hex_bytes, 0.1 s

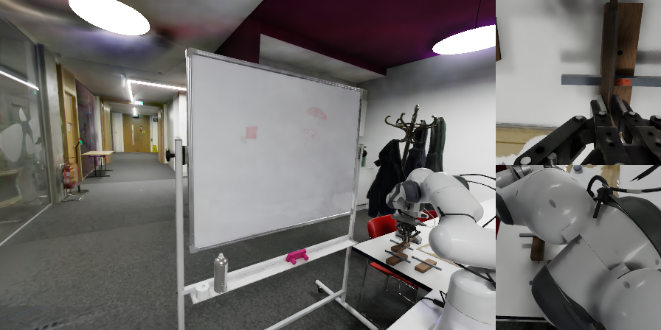R 1035 608 1192, 0 100 -2, -50 2 86, 11. Camera 665, 1 13 99, 100 -4 0

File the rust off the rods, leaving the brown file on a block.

800800800800800800FFF
